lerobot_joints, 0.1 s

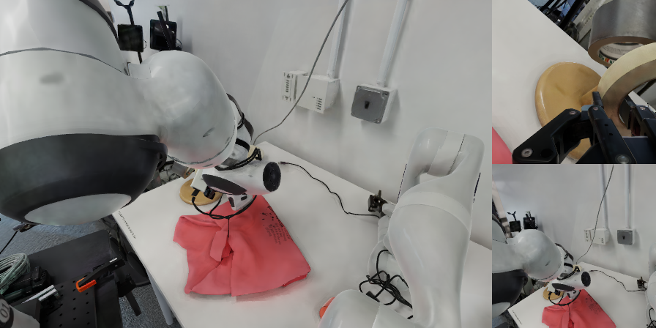R joints -41 57 51 -116 30 140 12, 525 264 95, -17 85 -49, 68 46 56, 22. Camera 292 -408 598, 43 73 -53, 86 -50 0
{"j1.pos": -40.7, "j2.pos": 56.7, "j3.pos": 51.3, "j4.pos": -116.1, "j5.pos": 29.7, "j6.pos": 139.6, "j7.pos": 12.1, "grip.pos": 25}

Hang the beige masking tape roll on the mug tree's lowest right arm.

{"j1.pos": -39.3, "j2.pos": 57.1, "j3.pos": 49.7, "j4.pos": -115.7, "j5.pos": 28.2, "j6.pos": 139.7, "j7.pos": 11.8, "grip.pos": 0}
